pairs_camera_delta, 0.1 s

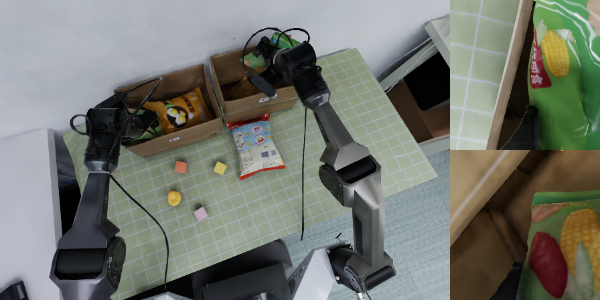R 141 -273 656, -4 -39 92, -78 -56 -27, 88. L -254 -66 659, -7 -3 100, 85 -52 4, 71. Camera 763, 0 -26 -97

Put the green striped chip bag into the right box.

R: position x=+4 y=+3 z=+9 rotation rx=-1.2 ry=+0.5 rz=+0.5 grip=+13 | L: position x=+1 y=-5 z=-15 rotation rx=+1.8 ry=+0.5 rz=-0.1 grip=-4
